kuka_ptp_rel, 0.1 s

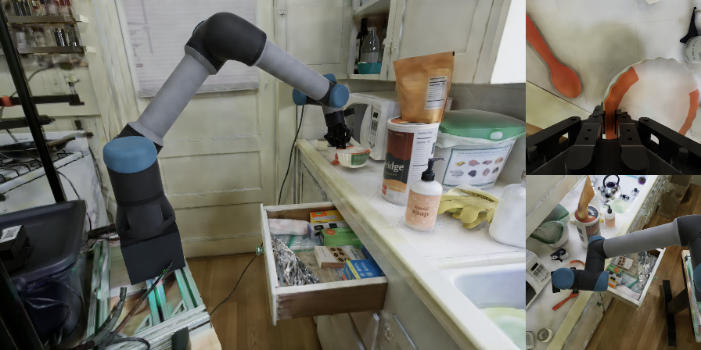R joints -180 -46 73 -121 -109 -13, 760 59 75, 7 -33 -94, 20 -92 34, 9. Camera 11 -694 384, 42 83 -37, 88 -47 -4

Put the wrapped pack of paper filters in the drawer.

PTP_REL {A1 -0.14, A2 -0.47, A3 0.74, A4 -0.32, A5 0.01, A6 -0.14}
GRIP(0.0)
